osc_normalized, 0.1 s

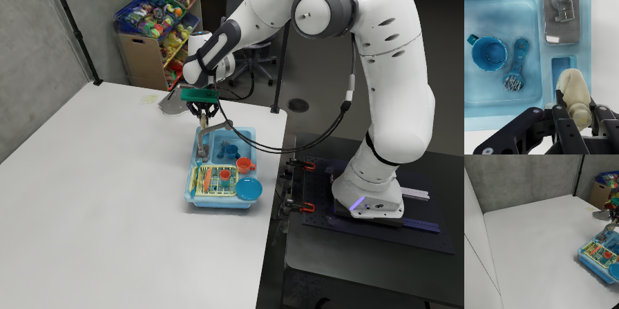R 587 -201 192, 0 14 -99, 99 11 1, 23. Camera 300 543 908, 14 -63 -76, -98 -22 0

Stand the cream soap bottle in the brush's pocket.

[-0.002, 0.001, -0.017, 0.004, -0.002, 0.010, 1.00]
